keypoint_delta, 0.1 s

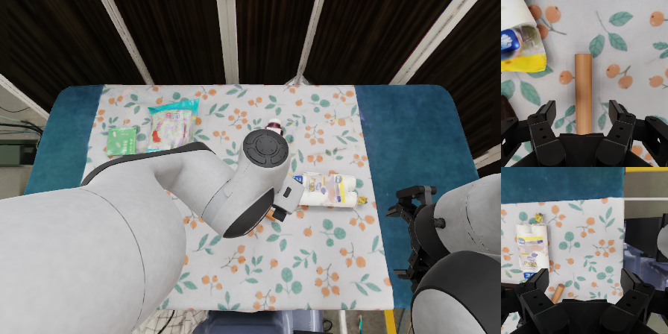R 247 436 36, 0 100 -2, -6 -2 -100, 85. L 25 667 160, 0 100 -1, -49 -1 -87, 64. Camera 739, 1 93 36, 100 -1 0

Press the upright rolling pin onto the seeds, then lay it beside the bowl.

L500509500497500496502500504
